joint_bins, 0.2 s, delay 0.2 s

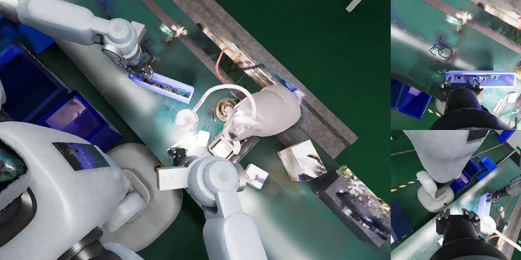R joints -130 -20 101 135 26 -6 -67, 225 -101 247, -15 39 -91, 63 74 22, 44. L joints -6 -27 57 -115 -159 9 -76, 360 226 66, 2 -3 -100, 43 -90 3, 48. Camera 247 -193 1010, 13 14 -98, 74 -68 0

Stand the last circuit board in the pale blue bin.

128 128 128 128 128 128 128 112 125 132 126 122 126 127 127 116
